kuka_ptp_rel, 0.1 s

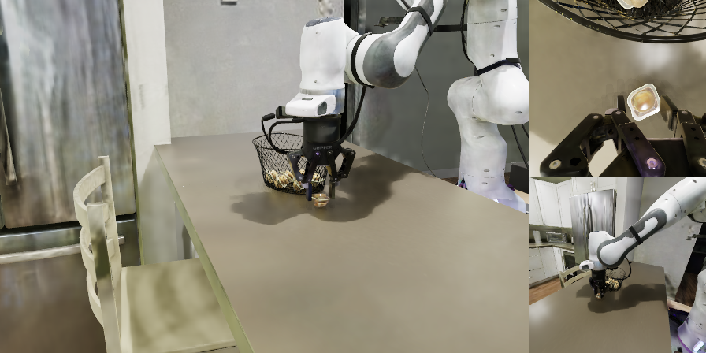R joints 0 7 14 -125 -2 131 -66, 531 138 30, 0 0 -100, -99 12 0, 45. Camera 924 1014 334, -29 -92 -27, -95 30 -1

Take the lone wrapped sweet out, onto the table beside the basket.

PTP_REL {A1 0.03, A2 -0.54, A3 0.00, A4 0.40, A5 0.13, A6 -0.99, A7 -0.18}
GRIP(84.8)
